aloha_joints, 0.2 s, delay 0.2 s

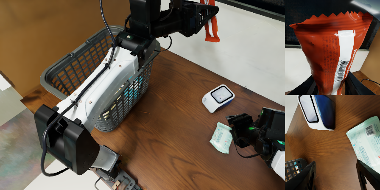R joints 24 103 67 -11 -16 60, 414 -15 123, 49 50 -71, -30 -67 -68, 57. L joints 9 77 82 4 41 -22, 413 204 501, 84 -53 10, -53 -80 29, 33. Camera -38 61 727, 46 37 -80, 63 -78 0
[0.149, 1.352, 1.424, 0.072, 0.715, -0.385, 0.34, 0.411, 1.798, 1.164, -0.189, -0.273, 1.051, 0.58]

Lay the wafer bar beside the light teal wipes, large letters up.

[-0.070, 1.459, 1.245, 0.381, 1.019, -0.923, 0.31, 0.212, 1.544, 0.812, 0.343, -0.810, 1.352, 0.57]
